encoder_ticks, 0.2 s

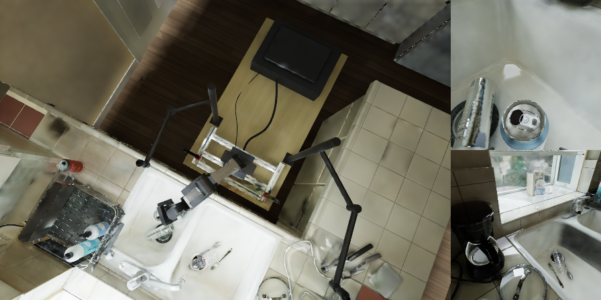R joints -24 134 58 45 16 8, 443 -242 -84, 65 -59 -49, -67 -75 1, 74. Camera 136 -12 1233, -13 -7 -99, -46 89 0
1773,3567,2703,2565,2227,2139,74

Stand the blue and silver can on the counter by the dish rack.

1779,3591,2703,2568,2238,2142,74
